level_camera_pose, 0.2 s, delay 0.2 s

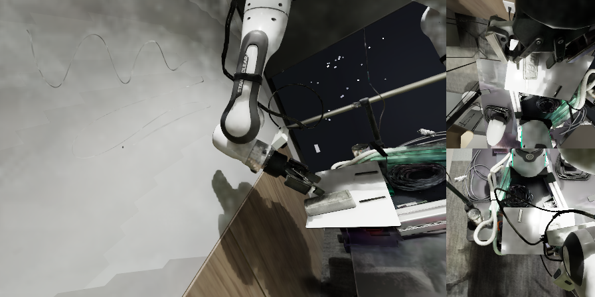R 156 310 485, 60 75 -28, 37 5 93, 73. Camera 437, -9 17 98, 89 45 0
R539577371560575472537505593073

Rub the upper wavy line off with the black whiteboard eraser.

R539588371561575473536505593074
